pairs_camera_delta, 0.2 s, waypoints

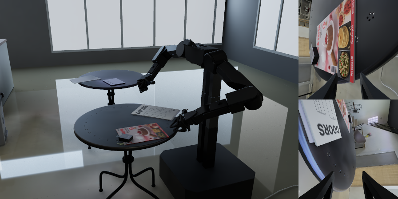R -69 -80 2233, -18 50 -85, -28 -85 -44, 43. L 144 174 1691, -79 45 42, 61 62 49, 34. Camera 791, 0 -94 -34

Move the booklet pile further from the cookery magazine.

R: position x=+0 y=+0 z=+0 grip=+2 | L: position x=+22 y=-12 z=+13 rotation rx=-0.7 ry=+1.0 rz=-1.5 grip=+1
